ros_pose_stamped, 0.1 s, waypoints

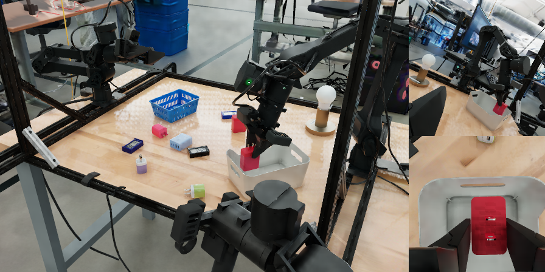R -179 -204 108, -29 23 -93, 63 78 -1, 27. L 12 222 244, 3 -98 19, -89 6 45, 80. Camera -984 -504 647, 76 41 -50, 48 -88 0
right_pose: {position: {x: -0.1791, y: -0.2039, z: 0.1077}, orientation: {x: -0.329, y: -0.926, z: -0.059, w: 0.178}}
right_gripper: {position: 0.0271}
left_pose: {position: {x: 0.0115, y: 0.2223, z: 0.2444}, orientation: {x: 0.549, y: -0.323, z: 0.413, w: 0.651}}
left_gripper: {position: 0.0798}

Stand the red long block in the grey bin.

right_pose: {position: {x: -0.1793, y: -0.2038, z: 0.0885}, orientation: {x: -0.330, y: -0.925, z: -0.056, w: 0.179}}
right_gripper: {position: 0.0130}
left_pose: {position: {x: 0.0115, y: 0.2223, z: 0.2443}, orientation: {x: 0.549, y: -0.323, z: 0.413, w: 0.651}}
